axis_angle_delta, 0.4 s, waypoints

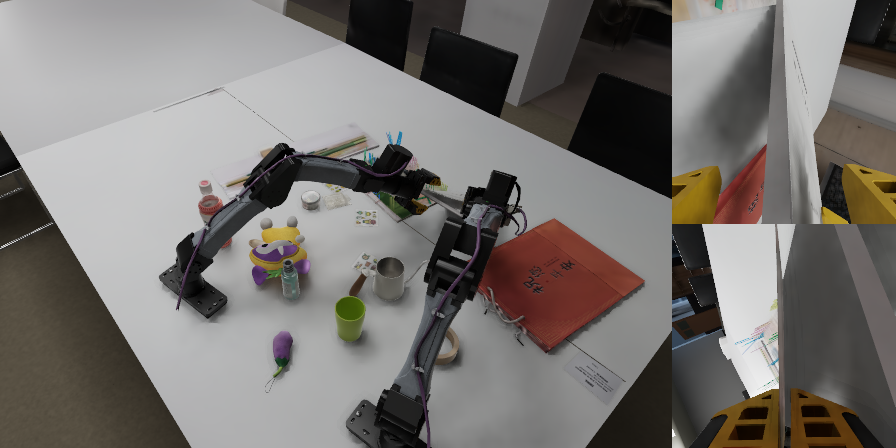R 601 -141 149, 65 54 -53, -54 -15 -83, 2. L 599 -29 119, 72 -50 -49, 51 -9 85, 66. Camera -357 -445 956, 57 45 -69, 62 -78 0

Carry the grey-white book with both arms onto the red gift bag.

right position: 0.3 0.0 -0.1; rotation: -0.14 -0.99 -0.09 0.8; gripper: 0.0
left position: -0.2 0.2 -0.4; rotation: 0.35 0.90 -0.24 1.5; gripper: 6.5
